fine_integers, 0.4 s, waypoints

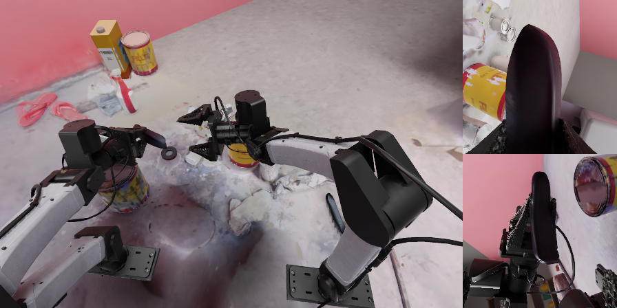R 290 119 406, 2 98 -21, -22 -20 -95, 94. L 306 262 366, 88 -24 -40, 43 5 90, 35. Camera -84 -40 868, 57 7 -82, 12 -99 0
28972,11896,40613,-17718,2092,1442,9400,30649,26175,36604,15320,13812,7290,3498

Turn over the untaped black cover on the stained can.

29028,16236,43425,-16481,1592,1663,9400,31628,23278,42599,13768,11324,7781,2788
